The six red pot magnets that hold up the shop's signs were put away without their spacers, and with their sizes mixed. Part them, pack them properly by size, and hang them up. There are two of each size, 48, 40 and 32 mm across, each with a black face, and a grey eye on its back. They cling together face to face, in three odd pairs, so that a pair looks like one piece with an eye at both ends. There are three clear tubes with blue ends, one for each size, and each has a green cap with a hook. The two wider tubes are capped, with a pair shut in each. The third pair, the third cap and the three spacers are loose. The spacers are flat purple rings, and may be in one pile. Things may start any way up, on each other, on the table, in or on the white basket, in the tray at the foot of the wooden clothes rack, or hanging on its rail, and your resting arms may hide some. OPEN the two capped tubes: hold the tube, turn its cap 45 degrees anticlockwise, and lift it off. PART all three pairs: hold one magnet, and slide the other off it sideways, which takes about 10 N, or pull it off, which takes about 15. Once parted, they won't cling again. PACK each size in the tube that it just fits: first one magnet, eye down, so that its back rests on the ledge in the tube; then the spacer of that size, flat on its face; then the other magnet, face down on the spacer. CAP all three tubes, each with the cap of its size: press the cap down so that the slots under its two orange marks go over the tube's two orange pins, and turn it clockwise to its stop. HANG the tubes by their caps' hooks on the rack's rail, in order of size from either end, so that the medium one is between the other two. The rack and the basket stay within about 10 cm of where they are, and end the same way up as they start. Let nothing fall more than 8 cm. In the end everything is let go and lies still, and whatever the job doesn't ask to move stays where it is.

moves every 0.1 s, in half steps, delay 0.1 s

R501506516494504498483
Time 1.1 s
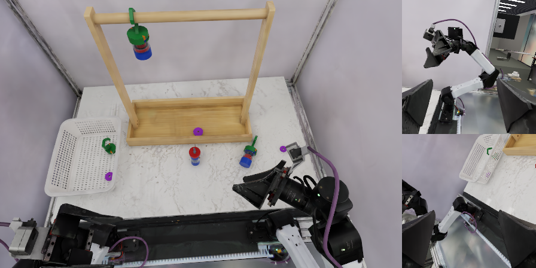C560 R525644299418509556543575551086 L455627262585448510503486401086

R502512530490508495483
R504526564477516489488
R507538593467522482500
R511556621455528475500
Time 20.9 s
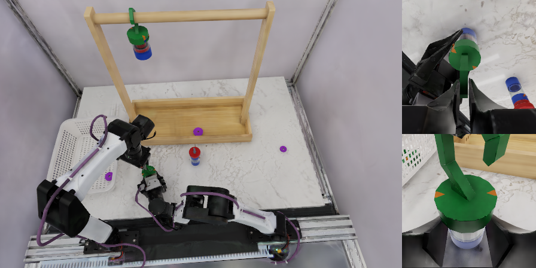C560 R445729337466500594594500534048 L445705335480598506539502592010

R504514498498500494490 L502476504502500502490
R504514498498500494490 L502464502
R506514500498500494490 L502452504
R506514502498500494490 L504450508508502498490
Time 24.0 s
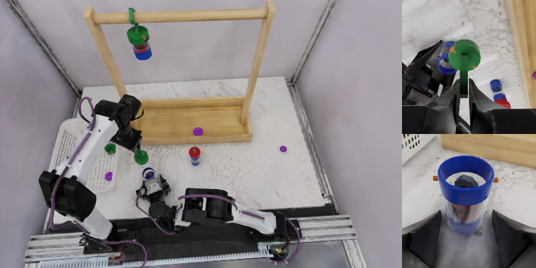C560 R447735332464504593593494536069 L435700352481598507540501591010

R526382435502504502500 L481614579499504488490
R512340459504506506500 L489616555497504490490
R504328494503510516500 L496602530494502492490
R503338512503512522500 L501588516494500492490
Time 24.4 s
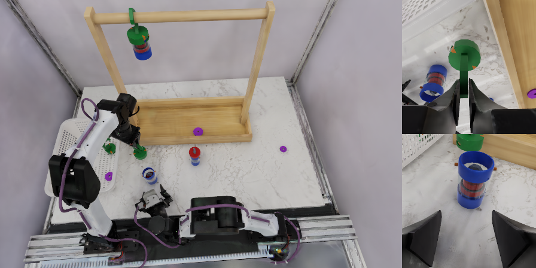C560 R448722320460505591591490541069 L431713360483598507542501591010

R507390518501512518500 L504564506496498492490
R507432518501510514500 L502552502494498494490
R507448518501510512500 L502542502494498494490
R505446518501510516500 L502536502494498494490
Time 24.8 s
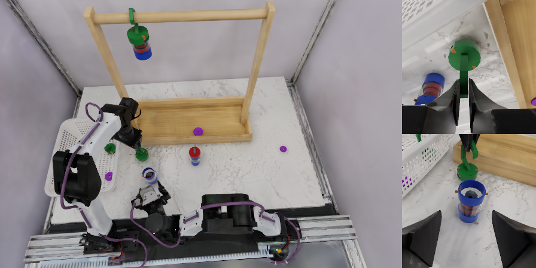C560 R448716320460505592591490540069 L432718361483598507543500590010

R503444518501510518500 L500536500494496494490
R503442518501510518500 L500536498492496494490
R501444514501508518500 L500536496492496494490
R501446514501508518500 L500530496492498494490
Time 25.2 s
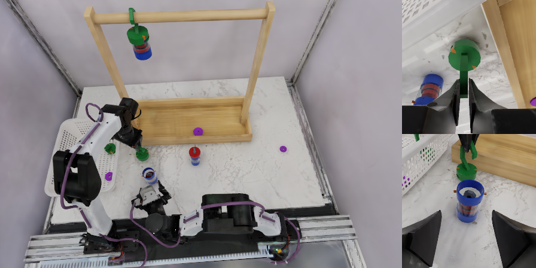C560 R449714320462504592592491538069 L432720361484599507542501591010

R497458510501506514500 L502520498496498496490
R496476506501502510500 L502506500
R496496502 L504504500
R498506498 L504504500
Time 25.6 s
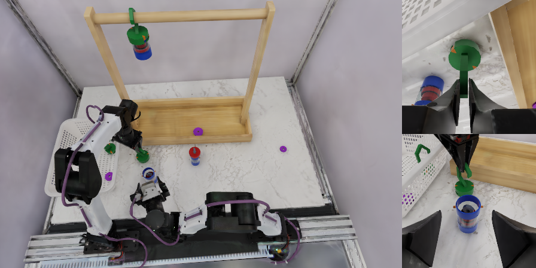C560 R449708322464501593593498536069 L431721361486599505542502591010

R498510498 L504504500
R500512498 L504504502
R500512498 L502504500
R498512498 L502504500
R500512498 L502504500
R500512498 L502504500
R502512500 L502504502
R500510500 L500504502
R500512508496498494490 L500504502500500500524
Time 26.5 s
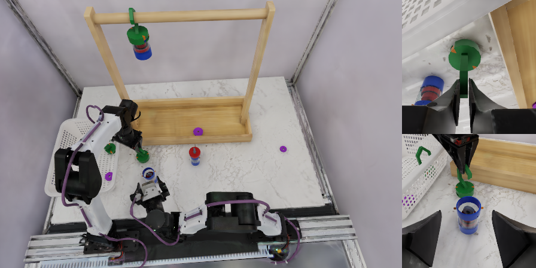C560 R449707322464500593593499536069 L431721361486599505542502591010

R499514516495498490490 L502504502500500500524
R499510524495498490492 L502504502500500500522
R496496528494498494500 L498496500
R493486518 L501460488496500502500
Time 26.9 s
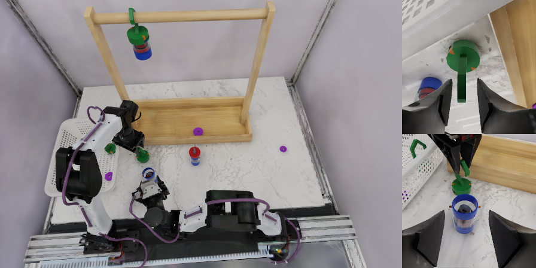C560 R450711325465504594593493535060 L432723361487599505542501591033

R492478508496498504500 L504430474492500504500
R488472499498498508500 L509400484496500502500
R488468497497498510500 L512382497504500500500
R488464497497498512500 L515408491502512500483
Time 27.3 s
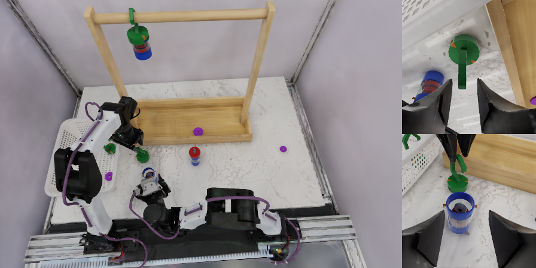C560 R450713326465506593593490536060 L432714362487599505542501591033

R488464497497498512500 L515442477498522500483
R490466497499498512500 L516468459494544498487
R494474500500500508500 L519476453494562496500
R498490500 L521476447494582494500
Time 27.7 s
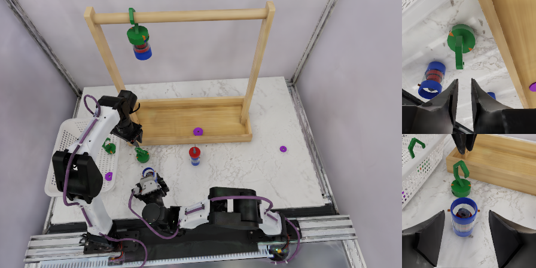C560 R449708326464505593593495536060 L434711360489599504553503585016

L523474441496596492500
R502506500 L523472447501602490500
R502506500 L523474451505606488500
R502506500 L521476457507606488500
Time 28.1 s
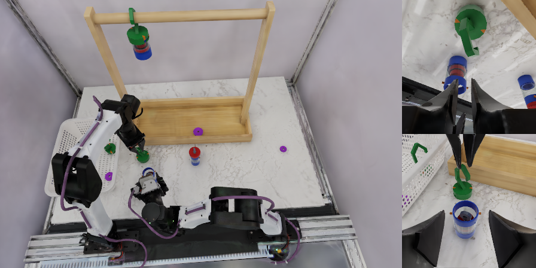C560 R448707326464505593593496536060 L437711352495600502584503554016

R502506500 L518478459509608486500
R500506500 L518480465511608487500
R500506500 L516480467513608487500
R500506500 L516482473515608487500
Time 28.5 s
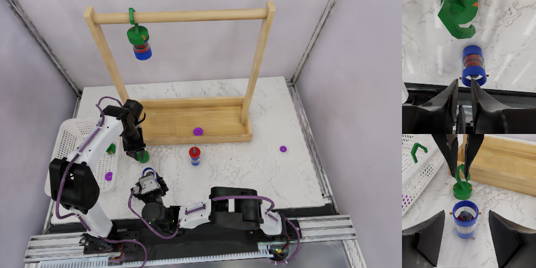C560 R448707326464505593593496536060 L439712345502600503600498509016

R500506500 L517482475517608487500
R500506500 L517484477519608485500
R500504500 L519486481521606485500
R500504500 L521488483521606483500
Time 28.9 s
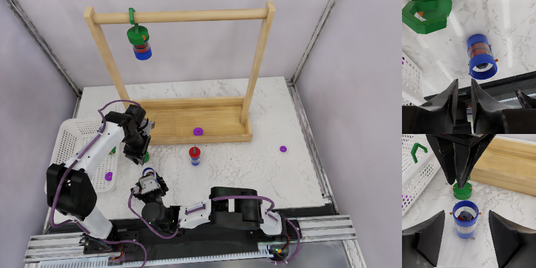C560 R448707326464505593593496536060 L440713341509600503592493462016

R500504500 L523488487523606483500
R500504500 L525490489525606483500
R500504500 L527490492527606484500
R500504500 L530490494527602484500
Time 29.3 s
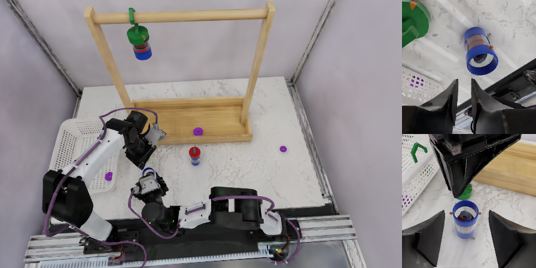C560 R448707326464505593593496536060 L442714337516599503564492424016

R500504500 L532492496527598482500
R500504500 L532498498523580483500
L528502498521566485500
L524502497517544487500
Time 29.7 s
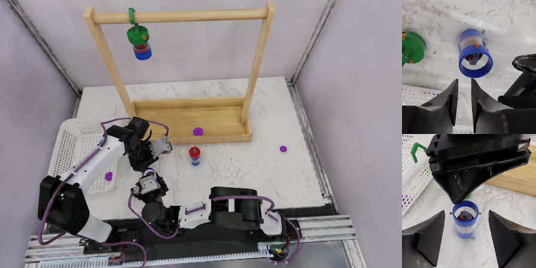C560 R448707326464505593593496536060 L444717336522597502530495405016

L520500497513528489500
L518490499509516490500
L518484501509510490500
L516480501507508490500
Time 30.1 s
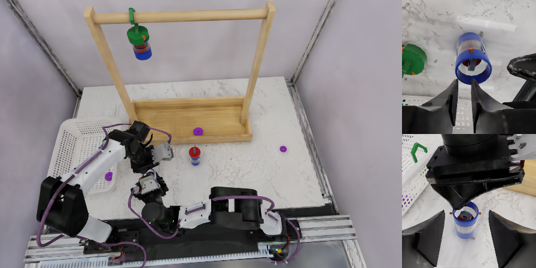C560 R448707326464505593593496536060 L444719335523597502522497402016

L516480499506508492500
L516480497506506492500
L514480497506506492500
L512482497504504492500
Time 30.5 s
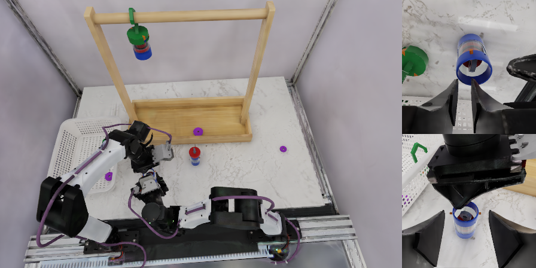C560 R448708326464505593593496536060 L445719335525597503520498402016

L508488498502504494500
L504496498
hold
hold
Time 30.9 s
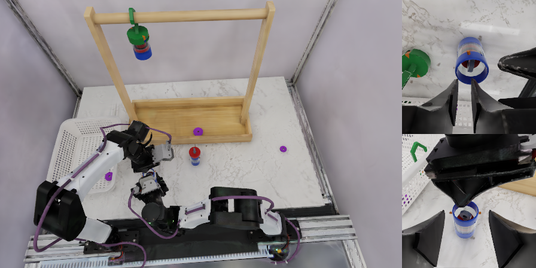C560 R448708326464505593593495536060 L446717335528596504518499402016

hold
R511502479500504500500 L502504494500516504500
R524504459500510502500 L507506490500532504500
R529506442500512500500 L511510485500540506500
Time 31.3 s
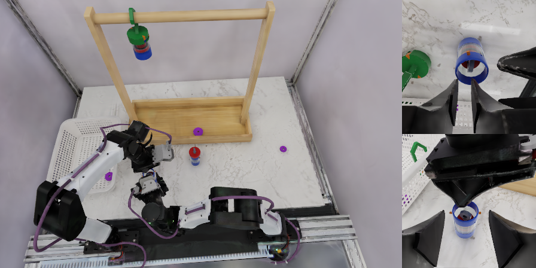C560 R449708326465505594593495535060 L447717335528596504513500401016

R532508428500510500500 L513512483498542506500
R529508446500508500500 L507512484496528506500
R528508474500508500500 L501512488494516506500
R526504498500508500500 L496510492494508504500
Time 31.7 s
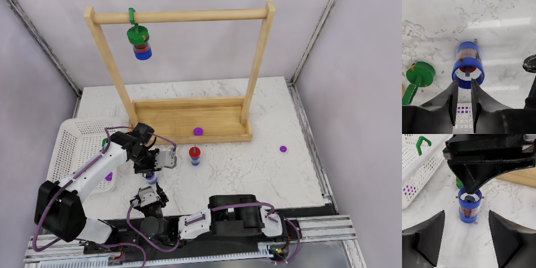C560 R449708316465504594594494535060 L449717334527596501497502400016

R524502501500508502500 L494510494494504504500
R522502503500506502500 L496510494494502504500
R520502503500506502500 L496510494494500504500
R516500503 L496510496494500504500
